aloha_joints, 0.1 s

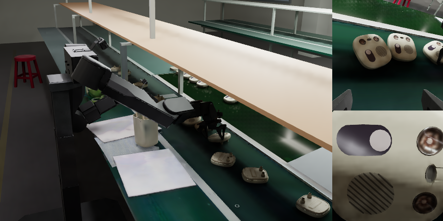R joints -57 12 60 -45 -39 -4 72, 622 -164 37, 25 -15 -96, 42 -88 24, 99. L joints -3 -4 4 116 28 -5 -44, 423 179 155, 91 -31 -29, -21 -92 33, 65. Camera -245 -1646 804, 35 87 -34, 93 -37 0
[-0.060, -0.073, 0.069, 2.027, 0.494, -0.094, -0.774, 0.65, -0.995, 0.215, 1.053, -0.784, -0.681, -0.064, 1.257, 0.99]

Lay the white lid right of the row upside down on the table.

[-0.064, -0.051, 0.073, 2.048, 0.640, -0.103, -0.813, 0.59, -0.998, 0.216, 1.057, -0.791, -0.687, -0.069, 1.260, 0.93]
